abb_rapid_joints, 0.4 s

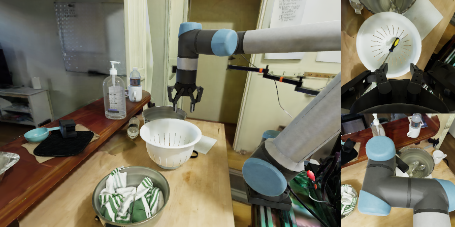R joints -208 -112 118 -96 -90 42, 356 -37 272, 0 0 -100, -94 -35 0, 55. Camera 267 619 517, 19 -91 -38, -97 -23 4
MoveAbsJ [-208.0,-111.8,118.2,-96.4,-89.9,41.8], vmax, fine, tool0;
g_MoveTo 55.0;

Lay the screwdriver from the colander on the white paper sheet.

MoveAbsJ [-210.7,-101.8,123.8,-111.9,-90.2,70.6], vmax, fine, tool0;
